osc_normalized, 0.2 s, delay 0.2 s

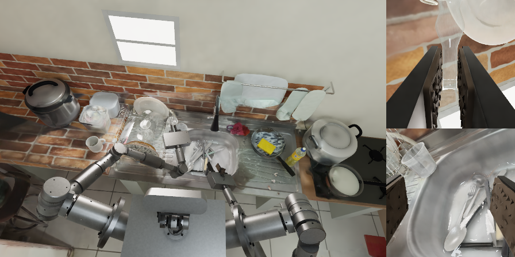R 351 -157 137, 87 35 -35, 12 -84 -53, 56. L 580 102 208, 95 31 5, -32 93 17, 9. Camera -124 -40 1328, 51 1 -86, 6 -100 3

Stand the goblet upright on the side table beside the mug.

[0.000, 0.000, 0.000, 0.000, 0.000, 0.000, -0.44, 0.000, -0.017, 0.179, 0.000, 0.000, 0.000, 1.00]
